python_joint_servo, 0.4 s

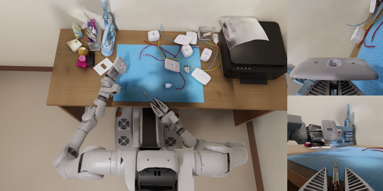R joints -72 -52 -90 -82 24 58 -28, 384 -31 12, 75 66 1, 66 -75 -1, 29. L joints 97 44 20 -96 25 -8 19, 611 214 97, 95 -31 -1, -16 -45 -88, 12. Camera -15 55 1252, 34 -1 -94, 1 -100 2
right.servo_j([-1.255, -0.910, -1.571, -1.439, 0.414, 1.016, -0.488])
right.gripper.move(0.029)
left.servo_j([1.697, 0.777, 0.341, -1.680, 0.437, -0.138, 0.333])
left.gripper.move(0.012)

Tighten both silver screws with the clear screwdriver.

right.servo_j([-1.254, -0.911, -1.573, -1.439, 0.414, 1.017, -0.488])
right.gripper.move(0.000)
left.gripper.move(0.000)
